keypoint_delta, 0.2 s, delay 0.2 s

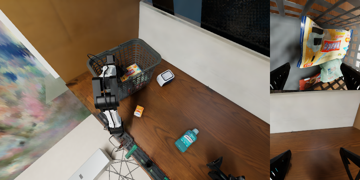R 438 638 -23, 74 8 67, 67 2 -74, 97. L -100 705 559, 25 85 47, 70 -49 51, 95. Camera 819, 0 85 52, 100 0 0

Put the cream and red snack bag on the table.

R500500500500500500500500500 L498514503505497501497502497
